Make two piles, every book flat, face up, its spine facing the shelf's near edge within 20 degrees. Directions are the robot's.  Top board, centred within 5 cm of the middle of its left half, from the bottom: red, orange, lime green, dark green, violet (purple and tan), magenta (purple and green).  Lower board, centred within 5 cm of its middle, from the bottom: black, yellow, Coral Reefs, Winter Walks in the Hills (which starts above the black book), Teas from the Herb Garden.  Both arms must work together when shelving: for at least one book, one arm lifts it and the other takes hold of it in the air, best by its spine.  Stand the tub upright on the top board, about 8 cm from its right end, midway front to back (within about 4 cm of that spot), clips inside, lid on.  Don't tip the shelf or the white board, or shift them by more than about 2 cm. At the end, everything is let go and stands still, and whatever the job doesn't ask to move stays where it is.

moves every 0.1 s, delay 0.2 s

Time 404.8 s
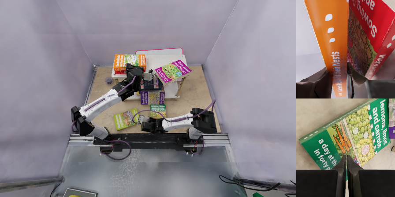C560 R513725329482574565525440576000 L474637389493517598500598483022

R455491489510472493500 L501502500
R454491487509472493500
R453491485508472493500
R464491489506479496500
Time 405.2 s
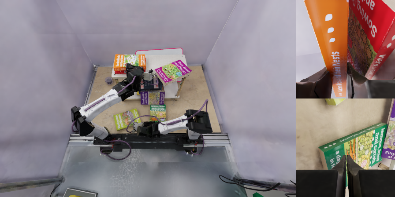C560 R503725326472573563499434575000 L474637389493517598500598483022

R466491489505480496500
R469492489505481497500
R468493488505481497500
R473494489504485499500
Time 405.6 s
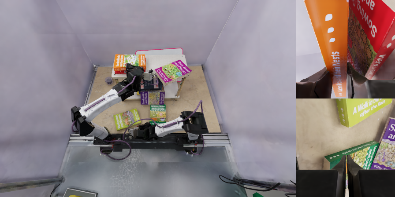C560 R497725323467572561483432572000 L474637389493517598500598483022

R476493490503486499500
R477493491503488500500
R477492491502488500500
R477493490502489500500
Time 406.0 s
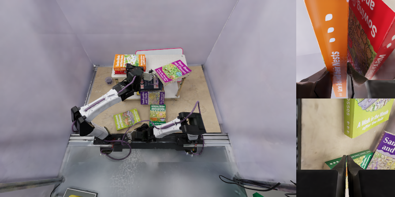C560 R492725321463573558471432567000 L474637389493517598500598483022

R478493490502489500500
R478493490502490501500
R479494490502490501500
R482494492502492502500
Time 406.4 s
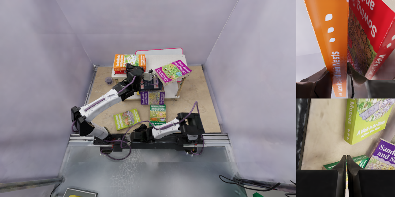C560 R488725320460573555463432563000 L474637389493517598500598483022

R484493494501494502500
R486492495501495503500
R487492495501496503500
R488493495501497503500
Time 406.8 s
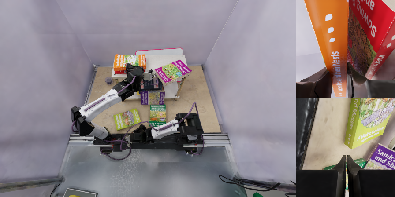C560 R487726319459574554459432561000 L474637389493517598500598483022

R489493496501497503500
R490493496501497503500
R493495498501498503500
R496497499
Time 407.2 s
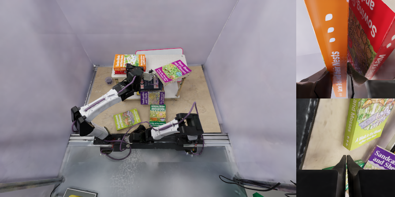C560 R485725318457573553459432560000 L474637389493517598500598483022

R498498500
hold
hold
hold
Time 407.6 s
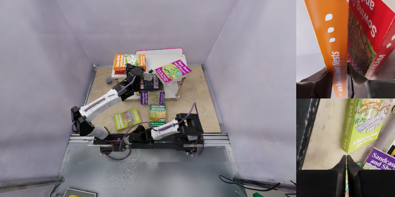C560 R484724318455572553459431559000 L474637389493517598500598483022

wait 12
R501511502 L500500501494500500490
R500523504 L500500503489500500490
R499529509 L501499504485501499514
R499533513 L501502504482501499506
R497525519500497497500 L500505503481501499519
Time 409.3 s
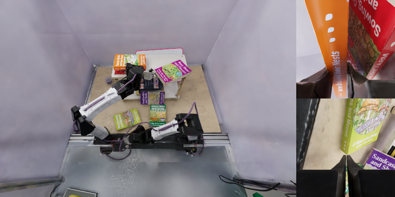C560 R483726317453571553461430559000 L474636390493524597500597476022

R494515526500495499500 L495496502484498498510
R493509528499490499500 L491490492491497497508
R492509527499485499500 L490492481496496497500
R490508524499481498500 L491492473500496498500
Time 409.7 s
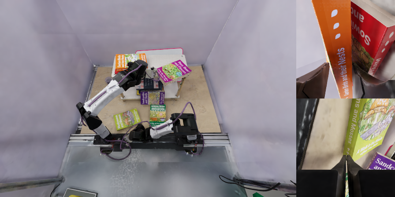C560 R482731324454571554460429558000 L477640391497545589497589455040

R487504524499480499500 L490491468502495499500
R483500523499479501500 L490493465502496500500
R480498522499478502500 L490495467503495500500
R479498520499478502500 L490499467504495499500
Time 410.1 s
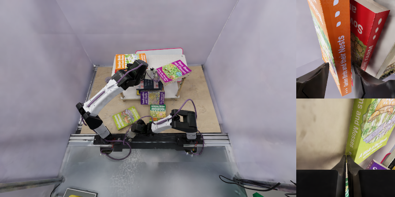C560 R482733332451573548451431553000 L477640386497547588498588453040

R477498519500478502500 L491503467504495499500
R480499511500482503500 L491492477507494497500
R481499507499485503500 L490488478507494496500
R482500504499487503500 L491480483510493494500
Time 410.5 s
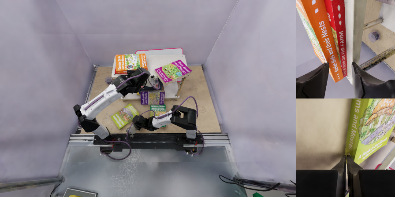C560 R479733339444573539443432546000 L477645376496551586494586449040

R483501504499489503500 L491476483511493494500
R483500505499490503500 L490474485512493494500
R483499505499492503500 L488471488513493494500
R483498505499493503500 L487470490513493494500
